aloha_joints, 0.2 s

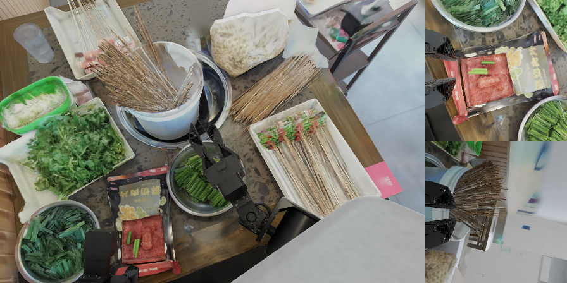R joints 7 -12 40 -116 9 14 -26, 472 14 231, 98 21 -2, 21 -96 20, 14. L joints 39 58 20 -147 107 68 60, 213 268 119, 31 -6 -95, -34 -94 -5, 26. Camera 162 66 875, 37 -11 -92, -28 -96 0
[0.685, 1.007, 0.344, -2.567, 1.869, 1.179, 1.043, 0.28, 0.127, -0.206, 0.703, -2.020, 0.164, 0.246, -0.456, 0.15]

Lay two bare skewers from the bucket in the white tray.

[0.685, 1.007, 0.344, -2.567, 1.869, 1.179, 1.043, 0.29, 0.071, -0.170, 0.747, -1.918, 0.196, 0.189, -0.491, 0.14]
